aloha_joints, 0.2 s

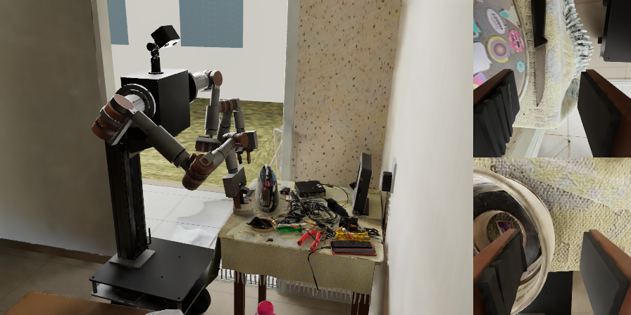R joints -38 79 27 -91 41 102 76, 389 -120 61, 20 -2 -98, -1 -100 2, 33. L joints -99 -115 139 -127 23 139 44, 317 163 147, 18 -10 -98, -98 0 -18, 36. Camera 933 -1683 876, -32 88 -34, 94 34 0
[-1.735, -2.010, 2.429, -2.209, 0.394, 2.418, 0.770, 0.51, -0.658, 1.385, 0.474, -1.592, 0.707, 1.786, 1.323, 0.46]

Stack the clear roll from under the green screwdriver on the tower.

[-1.735, -2.010, 2.429, -2.209, 0.394, 2.418, 0.770, 0.49, -0.641, 1.348, 0.506, -1.659, 0.749, 1.806, 1.336, 0.47]
